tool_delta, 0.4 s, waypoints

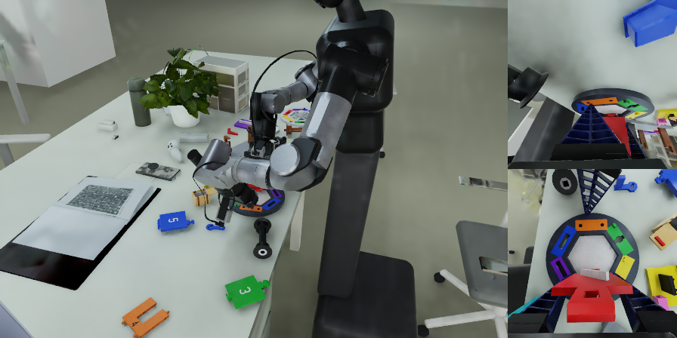R 13 791 1142, -10 87 -49, -98 0 20, 80. L -8 801 1009, 36 87 33, -80 11 59, 0. Camera 834, 0 54 84, 100 0 0

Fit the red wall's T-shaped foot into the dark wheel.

R497500503500500499497 L503501505500500500500
